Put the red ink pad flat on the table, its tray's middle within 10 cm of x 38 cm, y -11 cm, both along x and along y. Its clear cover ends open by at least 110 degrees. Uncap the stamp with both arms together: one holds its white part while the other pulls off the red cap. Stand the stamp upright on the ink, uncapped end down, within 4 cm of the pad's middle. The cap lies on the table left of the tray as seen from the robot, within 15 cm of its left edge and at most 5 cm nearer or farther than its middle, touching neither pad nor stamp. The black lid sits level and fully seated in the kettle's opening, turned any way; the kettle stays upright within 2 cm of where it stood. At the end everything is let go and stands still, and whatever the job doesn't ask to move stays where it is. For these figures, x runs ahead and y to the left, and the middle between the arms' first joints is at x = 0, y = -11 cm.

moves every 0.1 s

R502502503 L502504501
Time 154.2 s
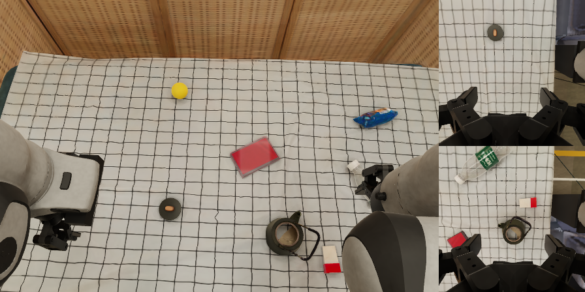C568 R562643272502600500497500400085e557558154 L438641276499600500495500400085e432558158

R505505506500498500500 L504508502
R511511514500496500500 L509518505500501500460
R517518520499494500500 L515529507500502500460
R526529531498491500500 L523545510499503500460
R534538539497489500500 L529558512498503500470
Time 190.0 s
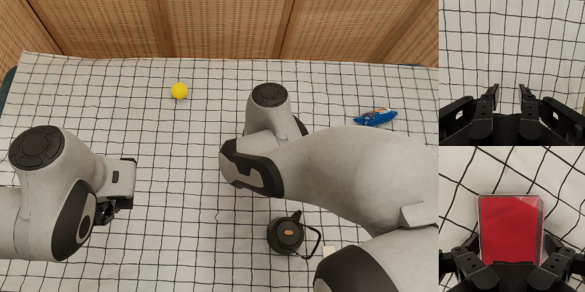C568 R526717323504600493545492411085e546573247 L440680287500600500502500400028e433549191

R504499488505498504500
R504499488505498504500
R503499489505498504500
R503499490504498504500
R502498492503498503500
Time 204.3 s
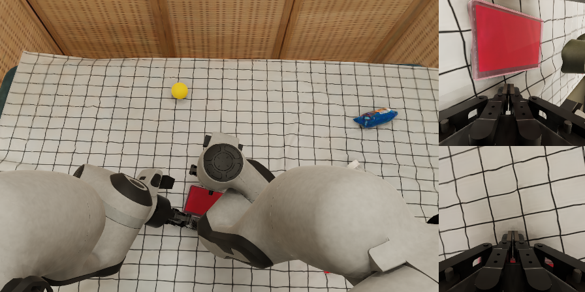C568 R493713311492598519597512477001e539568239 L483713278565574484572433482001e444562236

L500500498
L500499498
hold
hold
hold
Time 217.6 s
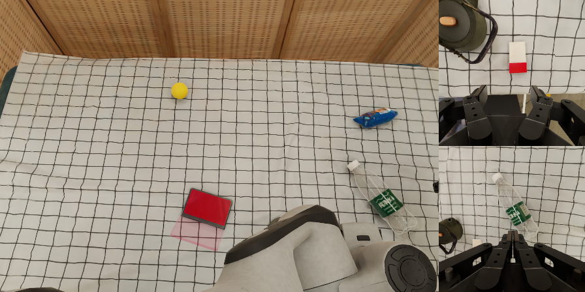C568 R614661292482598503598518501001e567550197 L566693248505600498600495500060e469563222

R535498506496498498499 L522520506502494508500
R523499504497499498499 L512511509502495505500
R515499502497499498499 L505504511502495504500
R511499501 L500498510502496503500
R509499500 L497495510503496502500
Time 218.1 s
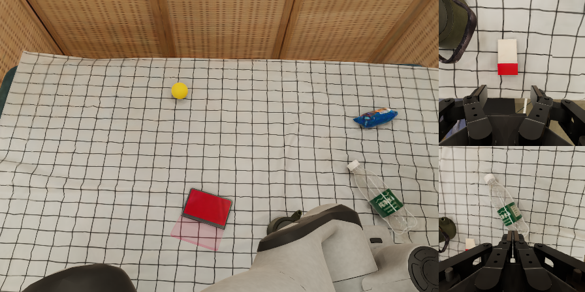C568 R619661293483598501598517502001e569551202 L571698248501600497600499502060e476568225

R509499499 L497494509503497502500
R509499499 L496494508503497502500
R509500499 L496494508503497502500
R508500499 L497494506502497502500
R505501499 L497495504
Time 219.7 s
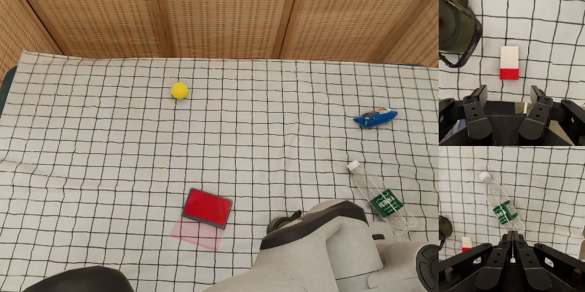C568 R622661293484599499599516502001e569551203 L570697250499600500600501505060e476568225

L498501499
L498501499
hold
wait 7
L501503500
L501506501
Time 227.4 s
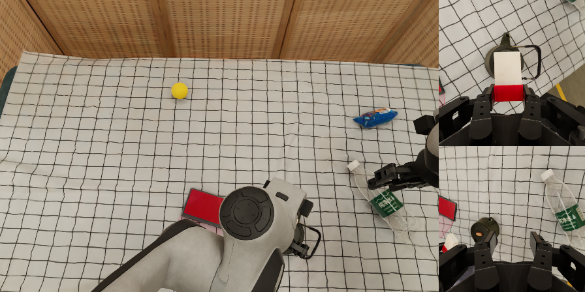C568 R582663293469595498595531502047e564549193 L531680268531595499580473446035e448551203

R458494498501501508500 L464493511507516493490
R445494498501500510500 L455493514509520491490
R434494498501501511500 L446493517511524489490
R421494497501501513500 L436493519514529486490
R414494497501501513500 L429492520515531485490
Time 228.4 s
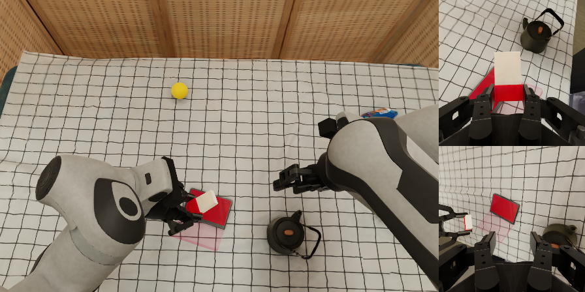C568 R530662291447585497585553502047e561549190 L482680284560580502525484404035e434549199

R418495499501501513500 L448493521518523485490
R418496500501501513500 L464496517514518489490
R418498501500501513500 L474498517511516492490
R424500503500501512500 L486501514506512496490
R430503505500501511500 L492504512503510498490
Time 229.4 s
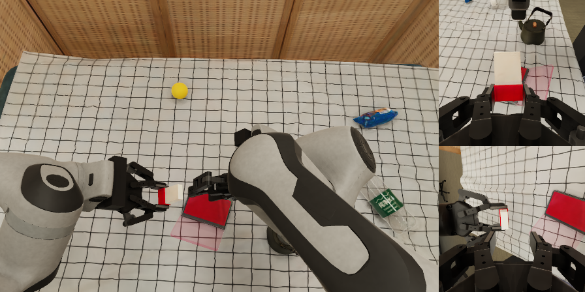C568 R488662288432573498573568500047e556549194 L468678289571571505506501400035e431550203

R486499513501499504500 L500503505499505500490
R488499513502499504500 L499503505499504500490
R488499512502499504500 L499503504499503500490
R489499511502499504500 L499502502
R489499511501499504500
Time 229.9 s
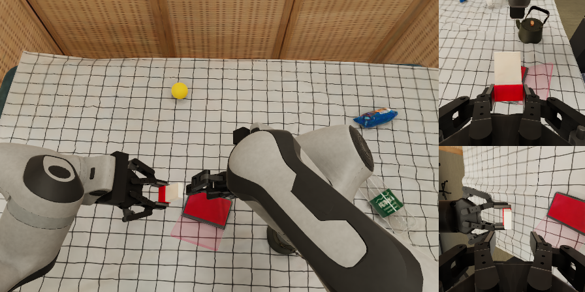C568 R487661289431572499572569501047e556549196 L468679291571571501502500400035e432550207

R490500510501499503500
R492501507 L500498498
R495501504 L500497498
L500497498
R500498499 L500497498
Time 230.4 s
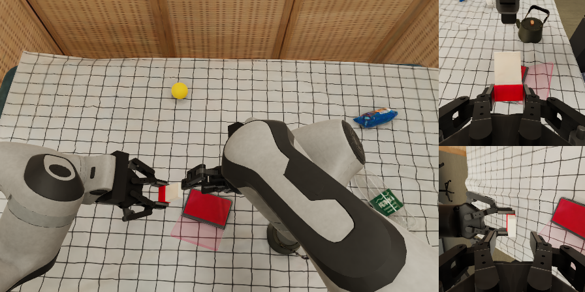C568 R485662291429571498571571502047e555550199 L468679291571571501501499400035e432550207

R501497498 L501497498
R502497497 L501497498
R502497497 L501497498
R502497497 L501497498
R502497497 L501497498
R502497497 L501498498
R502497497 L501499498
R502497497 L500500497
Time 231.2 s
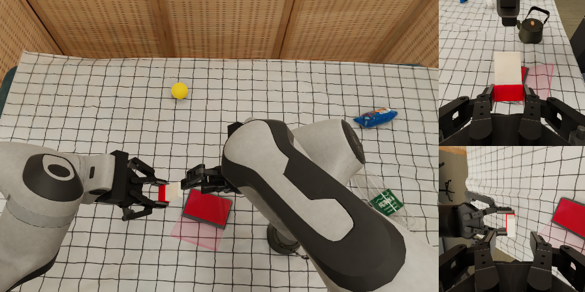C568 R485662291429571498571571502047e554550200 L468678291571571501501500400035e432550207

R502497498 L500500497
R502498498 L500501498
R502499497
R502501497
R502501497
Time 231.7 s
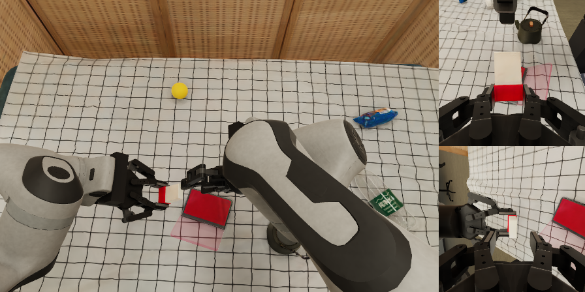C568 R485661291429570498570571502047e555550199 L468678290571570501501500400035e431550206

R502501498
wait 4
R497502501
R495505501
R489510500
R483516499
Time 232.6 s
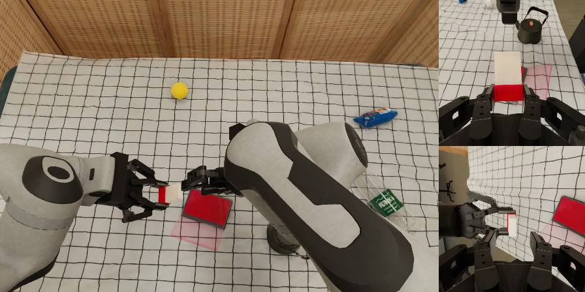C568 R485661290429570499570571501047e555550198 L468678290571570501501500400035e431550206

R478523499
R474529501
R475532503
R476533505
R480528508
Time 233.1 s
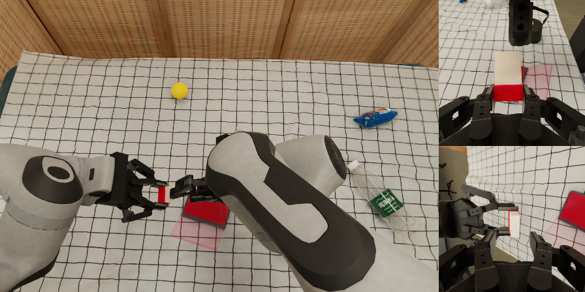C568 R478667287428570498570572500047e552550201 L468679290571571501502500400035e431550206

R482523510
R486517512
R488513512
R490511512
R490510511
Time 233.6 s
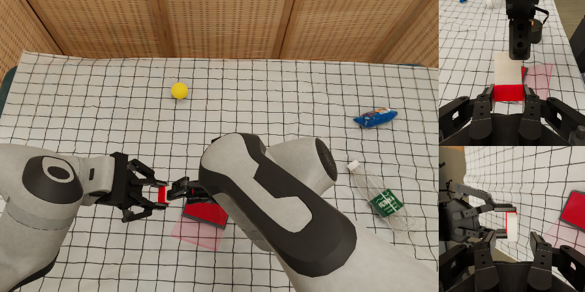C568 R477669288428570498570572500047e551551204 L468679290571571501502500400035e431550206

R490510511
R491510509
R493510506500500499460
R497507503500500499460
R500504501500500500460
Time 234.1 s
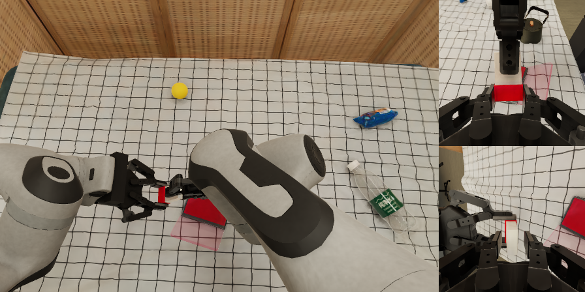C568 R474672290429571498571571501024e549552208 L467679290571571501502500400035e431550206

R501499500500500500469
R503497499500500500483
R505498499500501499486 L502499500
R505498498500500499486 L502499500
R505498498500500499487 L502499500
R505499498 L502499500
R505499498 L502499500
R505499498 L502499500
R505499498 L502499500
R506498498 L500500500
R506497499 L499501500
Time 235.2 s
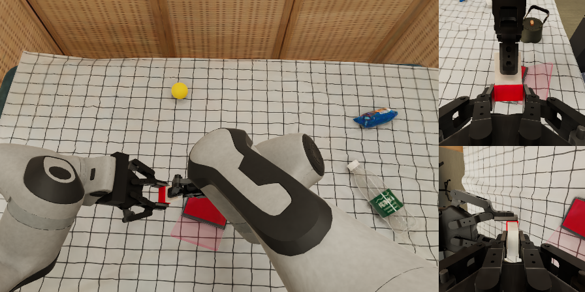C568 R474672290429571498571571502014e549552208 L468679290570571501502500400035e432550206

R508494499 L495504500
R510491499 L491507501
R513488500 L486512501
R515486500 L482516501
R515486500 L479518502
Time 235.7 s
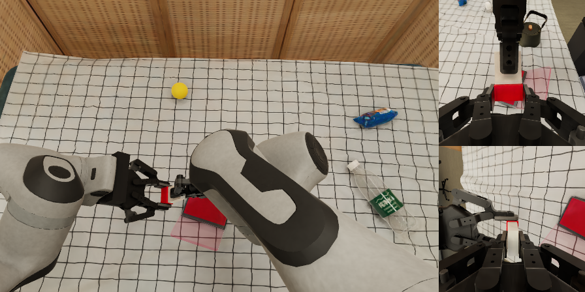C568 R475671290430572498572570503014e550551207 L469678290572569500501499400035e432550206

R515486501 L475521502
R515485501 L472524503501499503490
R516484502 L468527503502499504490
R516484502 L467528503502499504490
R513484498499501503490 L472526502501501504490
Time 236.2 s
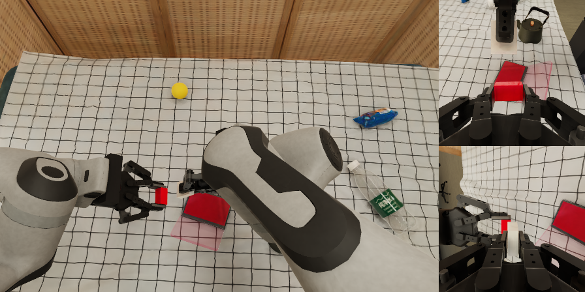C568 R481668292431572500572569502014e552551204 L465681290572569501503499400035e431551209

R505486493498500503490 L481521501501502503490
R499489490498499502490 L487516502502502503490
R495491491498499502490 L489513503502502503490
R494493491497498502490 L490511504502502503490
R493494492497498502490 L490510504502502502490
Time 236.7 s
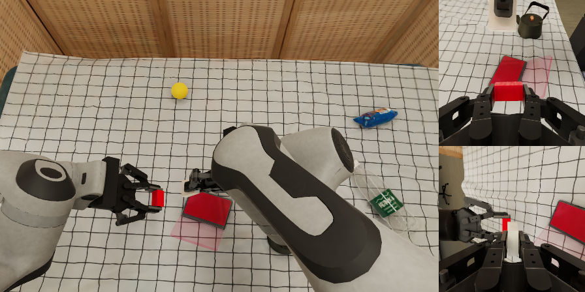C568 R483666292431572501572569502014e553550202 L463683289572569501503498400035e431551211

R493494492497498502490 L490510504502502502490
R493494493498499503490 L490510504502502502490
R494495495 L491510503502502502490
R496496497 L494507502
R497497498 L497504501
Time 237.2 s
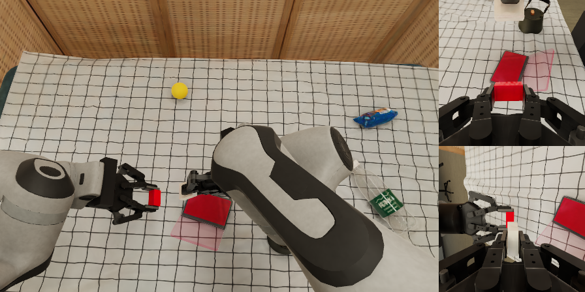C568 R482665290430571499571570502014e553550201 L461685290571570501502500400035e432551213

R498498499
hold
L500498499
L501498499
L501498498
L501498498
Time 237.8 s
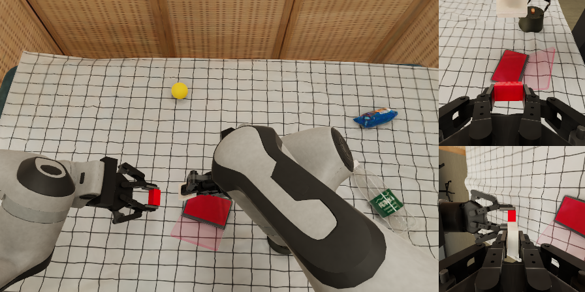C568 R482665290429570499570571501014e553550201 L460686291571570501501500400035e432552214

L501498498
L501498498
L501498499
L501498499
L501498499
L501498499
R502503501500499498490 L500500499500499502490
R504506501500499497490 L500503499500499505490
R509512501500499493490 L498509499499499510490
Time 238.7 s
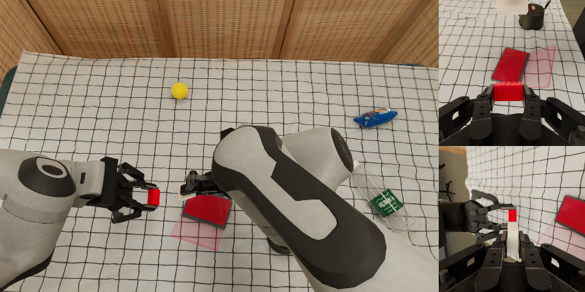C568 R481665290429570499570571501014e553550201 L460687291569572501501501400035e432552214

R514519501500499489490 L498514497499499515490
R520527502500500485490 L498520496498499520490
R523532502500500482490 L498523494498498524490
R525535503500500481490 L498525493498498526490
R525538504499500481490 L497527493498498527490
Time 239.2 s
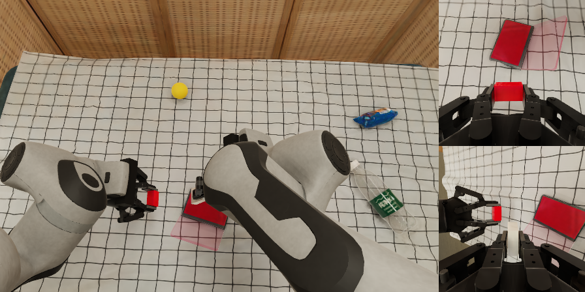C568 R488672289441581500581559502014e553550201 L458694292546589501500501400035e435552214

R525539506499500481490 L497528493499498526490
R525541507498500480490 L495531494499497526490
R524541508498500480490 L495534495498497526490
R522539508499501482490 L495535495498497524490
R517532508499501486490 L496530497498497518490
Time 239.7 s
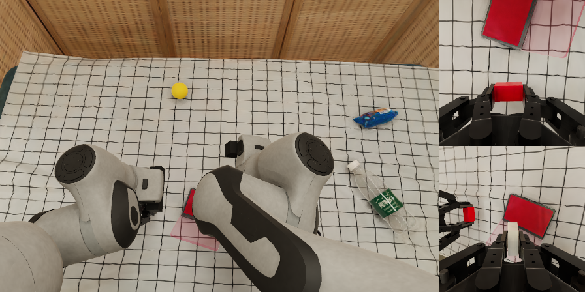C568 R496681289458591500591542502014e551551204 L457701291517599501499501400035e439553216

R515529507499500488490 L497529497498497514490
R513525507499500489490 L494526497498497511490
R512523508499500490490 L494524498499497509490
R509520508500501492490 L495520499499497507490
R508518508500501493490 L496519500499497505490
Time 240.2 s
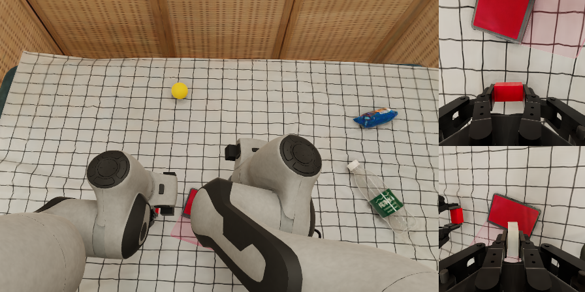C568 R501688289469595500595531502014e550552208 L456708290503600501499501400035e443555222

R507516507500500494490 L496518500499497504490
R506515507499500494490 L496518501499497503490
R505514507499500495490 L496516502499497503490
R504513507500500496490 L497516502499497502490
R504512507500500497490 L497516502499497502490
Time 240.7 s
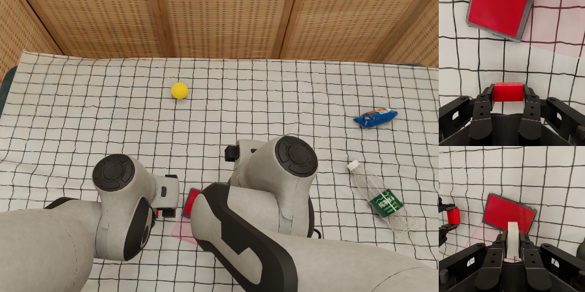C568 R502689289471596500596529502014e549552209 L456710289501600501499501400035e444556225

R503511507500500497490 L498515503499497502490
R503511507500500497490 L498514503499497501490
R503511507500500497490 L499513503499497501490
R502510507 L499512503499497501490
R500508506 L499511503499497501490
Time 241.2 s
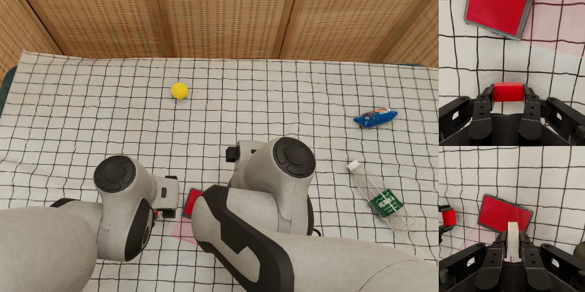C568 R503691290474596500596526502014e549552211 L456712289501600501499501400035e445557226

R498504505 L499510503499497501490
R497500505 L499510503499497501490
R497497504 L500509503499497501490
R498497502 L500508502499497501490
R500497500 L501505501
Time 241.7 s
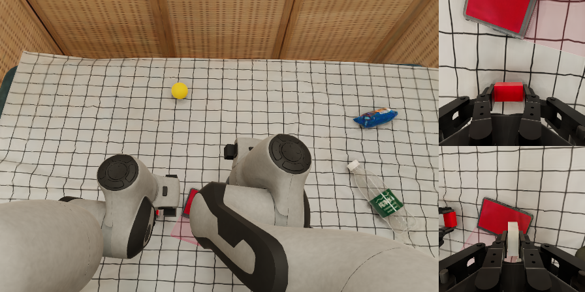C568 R502692292474597500597526502014e548553213 L455714290499600500501500400035e446558228

R501498498
R501499497 L501498500
R501499497 L501497499
R501499497 L500496499
R501499497 L499496499
R501499497 L499496499
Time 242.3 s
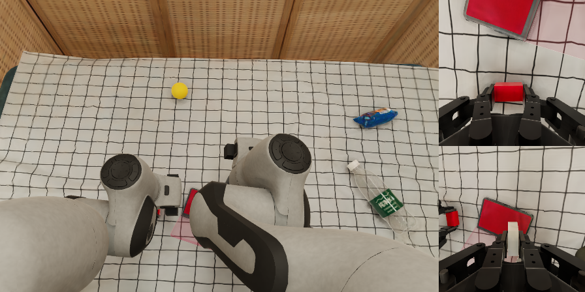C568 R502692291474597500597526502014e548553213 L456715290499600500502500400035e447559230

R501499498 L499496499
R501499498 L500497499
R501499498 L500497498
R501499499 L500497498
R501498499 L500497498
R501498499 L500497498
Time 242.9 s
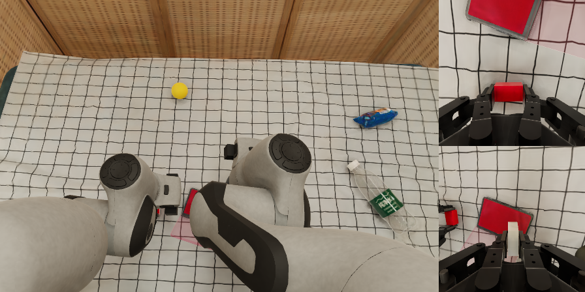C568 R502692291474597499597526502014e548553213 L456714291499600500502500400035e447558229

R501498499 L500498497
R501498499 L499499497
R501498499 L499500496
R501498499 L499500496
L499500497
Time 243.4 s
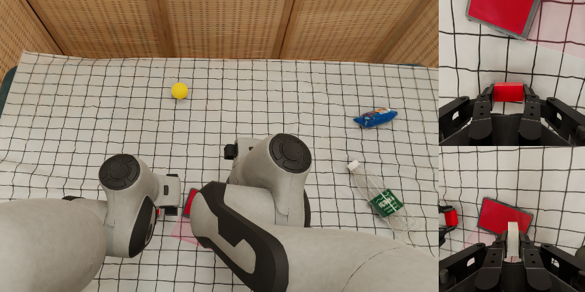C568 R502692291474597499597526502014e548553213 L456714290499600500502500400035e447558229

hold
hold
R499500499 L500499500500501500516
R498501499500500499490 L500500500500501500516
R490505500500500495490 L500497500500501500516
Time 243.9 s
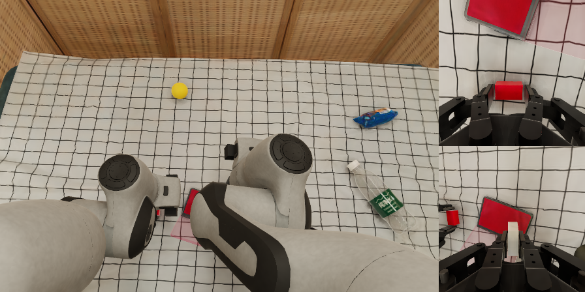C568 R503692291475597500597525502014e548553212 L456714290500600500502500400047e446558228

R482508500500500492490 L500495500499501500508
R471517500500501487490 L499485500
R461526502500501484490 L498475501
R461532505500501485490 L494463501
R465537509499501488490 L491454500
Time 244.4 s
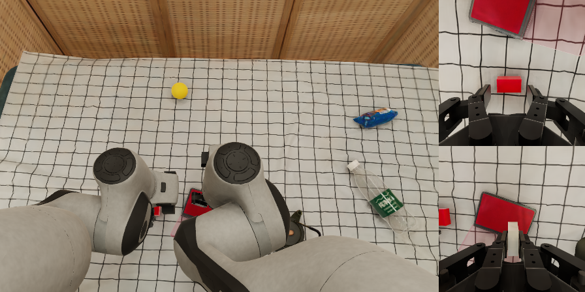C568 R496694288493600501600507502014e545554214 L455708290500600498501498400051e443555223

R475537512498501491490 L490455499
R485532514498501494490 L484456497
R489527514499501497490 L478458496
R491522512 L471459495
R491516510 L475471497
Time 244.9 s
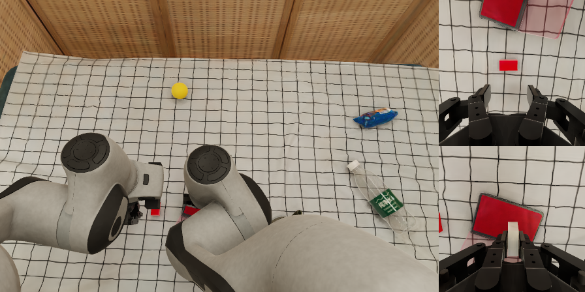C568 R493701289499600500600501502014e540557221 L449692289501600498501498400051e433550207

R490515509 L471473497
R489514509 L466476497
R489515509 L461476497
R489516509 L466479499
R489517509 L467481499
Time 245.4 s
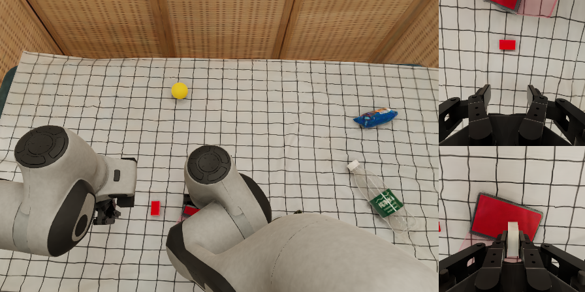C568 R494702289500600499600500502014e540558222 L438683288501600498503498400051e427550196

R488517509 L471485499
R488517510 L473488499
R488516510 L475490499
R488516510 L477492500
R488515510 L481493500
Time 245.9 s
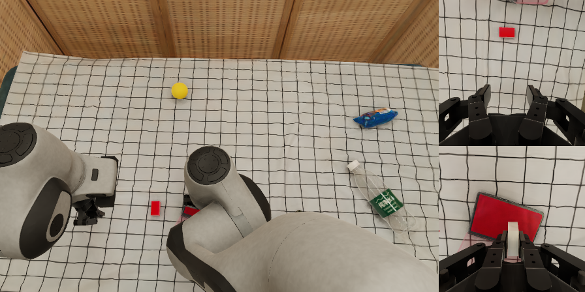C568 R494703289500600499600500502014e540558222 L431679287501600499503499400051e424550191

R489515510 L482494501
R489516510 L483495501
R489516510 L483495501
R489517510 L482495502
R488516510 L485495502
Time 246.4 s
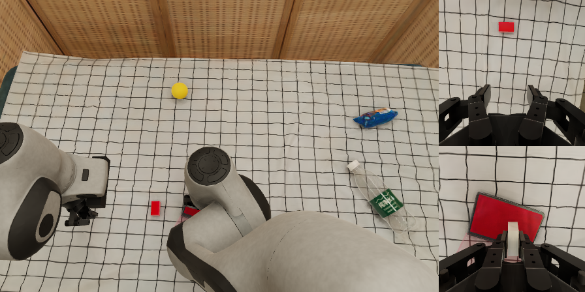C568 R494704289500600499600500502014e539558223 L428678287502600499503499400051e423550189

R488516510 L487496502
R488515510 L489497503
R488515510 L490497503
R489514510 L491498503
R489514510 L491498503
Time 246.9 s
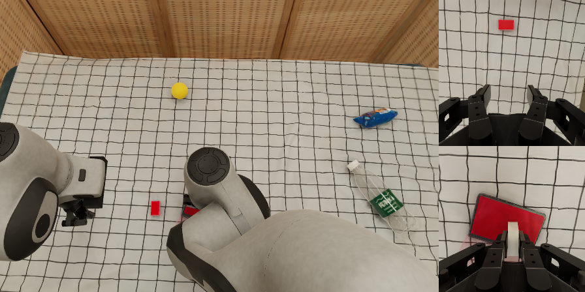C568 R493705290499600500600501502014e539559224 L427677287501600499502499400051e423550188

R490514508 L492498503
R494513504 L494498503
R497509502 L497498503
R500504500 L499499503
L501499503
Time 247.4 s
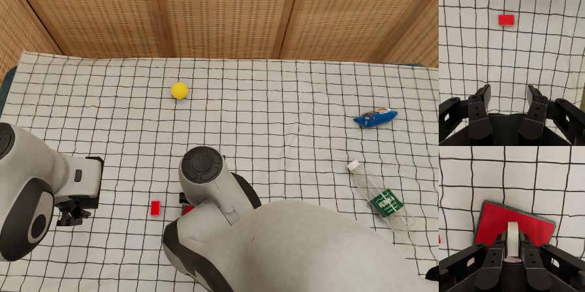C568 R490708291499600500600501501014e536561227 L425677287500600499501499400051e423550188

R503498499 L501500502
R502498498
R502498498
R502498498
R502498498
R502498498
R502498498
R502498498
R502498498
R502498498
R502498498
R502498498
R502498498
R502498498
R502498498
R501498498
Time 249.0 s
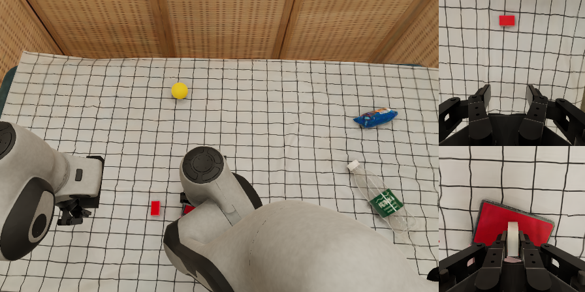C568 R491708291499600500600501501013e536561227 L425677288500600500501500400051e423550188

R501498499
hold
R499498501500499499533
R498499501500499499533
R498498500500500499533
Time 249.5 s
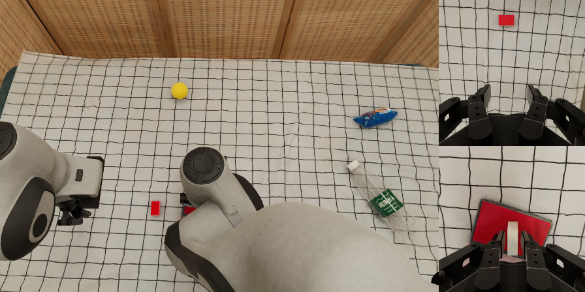C568 R491708291500600500600500502023e536561227 L425677287500600499501499400051e423550188

R498496501500500500524
R498490501500501500512
R498484500
R502474499
R506465498
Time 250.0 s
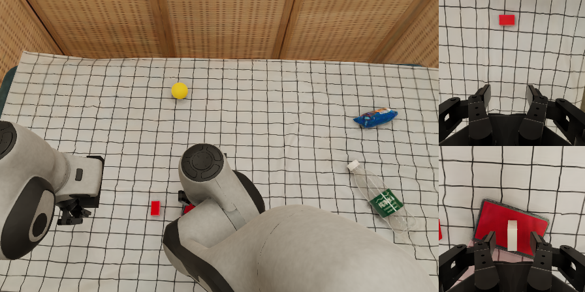C568 R491703291500600500600500502047e539559223 L425677288499600499501499400051e423550189

R515455496
R523449493
R535448490
R543449487
R546457485
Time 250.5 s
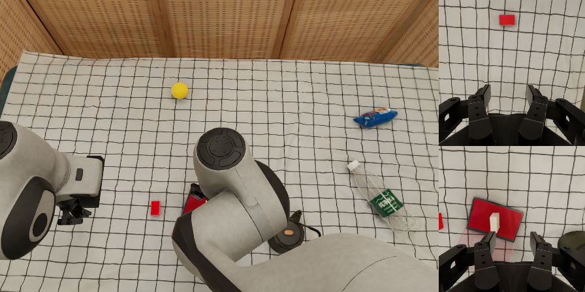C568 R500687291502600501600498501047e547553211 L425677288499600499501499400051e424550189

R545465485
R537475486499499503500
R528483488499499503500
R515491491498499503500
R506496494498499503500
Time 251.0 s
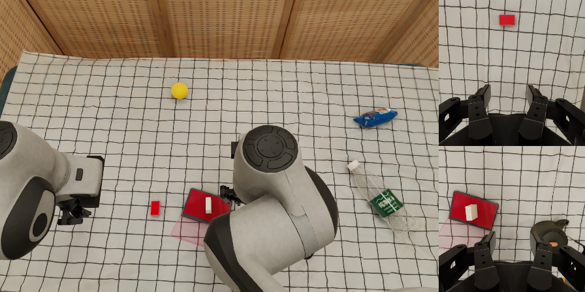C568 R516677287503600501600497501047e556549197 L425677288499600499501499400051e424550189

R499500497499499503500
R496501499499499503500
R495501499499500503500
R495501500499500503500
R495501500499500503500
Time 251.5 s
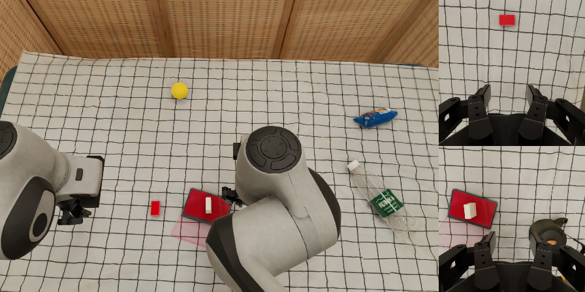C568 R517676286502600500600498501047e556549196 L425677288499600499501499400051e424550189

R496501500499499503500
R497501501
R498501501
R498501501
R498501501
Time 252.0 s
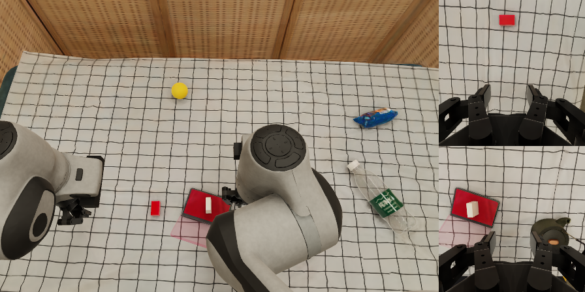C568 R516676286500600500600500502047e556549196 L425677288499600499501499400051e424550189

R498501501
R498501501
R498501501
hold
hold
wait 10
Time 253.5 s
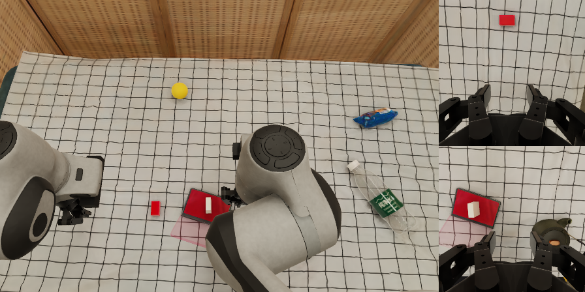C568 R516677286500600500600500502047e556549196 L425677288500600499501499400051e424550189

hold
hold
